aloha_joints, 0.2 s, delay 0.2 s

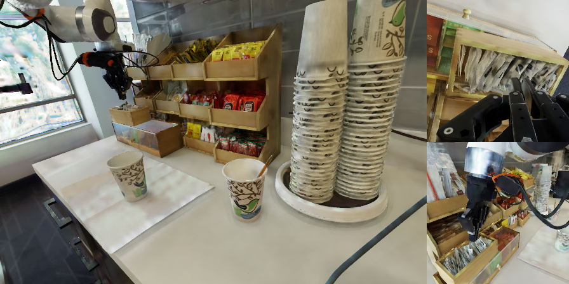R joints -17 30 56 -90 -20 119 23, 611 362 211, 9 23 -97, -32 93 19, 10. Camera 213 -511 335, 66 64 -39, 66 -74 -11
[-0.293, 0.531, 0.978, -1.576, -0.353, 2.082, 0.407, 0.11]

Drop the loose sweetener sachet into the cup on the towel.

[-0.263, 0.586, 0.957, -1.565, -0.379, 2.129, 0.408, 0.12]
